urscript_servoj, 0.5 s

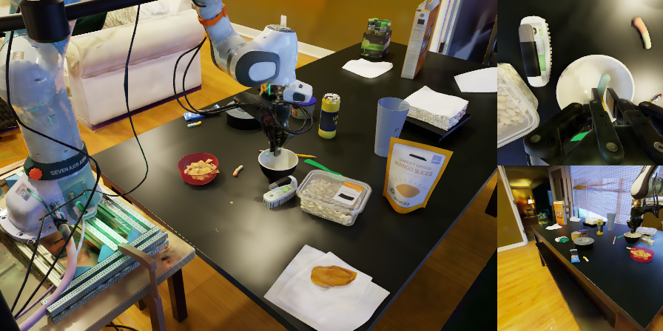R joints -31 26 5 -128 -5 155 -5, 487 -236 94, 1 0 -100, 29 96 0, 15. Camera -312 -816 716, 63 53 -57, 65 -76 0
servoj([-0.5451, 0.4493, 0.0839, -2.2392, -0.0847, 2.7048, -0.0901])
rq_move(211)

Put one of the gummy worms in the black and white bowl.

servoj([-0.5332, 0.6229, 0.0621, -2.1611, -0.1042, 2.8012, -0.0783])
rq_move(255)
